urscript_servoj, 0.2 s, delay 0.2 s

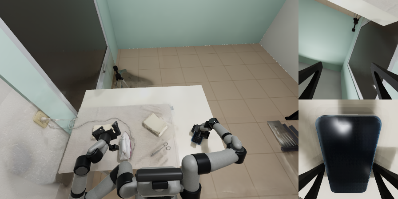R joints -54 69 -67 -83 -40 -44 -47, 377 -379 5, -1 -2 -100, 55 83 -2, 89. L joints 36 66 127 -141 17 -49 -77, 277 261 424, 93 2 -37, -15 94 -31, 89. Camera -100 25 1129, 62 0 -79, -3 -100 -3
servoj([-0.9502, 1.2009, -1.1681, -1.4452, -0.7051, -0.7657, -0.8245]) # right
rq_move(2) # right
servoj([0.6364, 1.1483, 2.2163, -2.4654, 0.2924, -0.8597, -1.3436]) # left
rq_move(3) # left

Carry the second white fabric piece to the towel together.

servoj([-0.9827, 1.2182, -1.1676, -1.4657, -0.6671, -0.7816, -0.8579]) # right
rq_move(0) # right
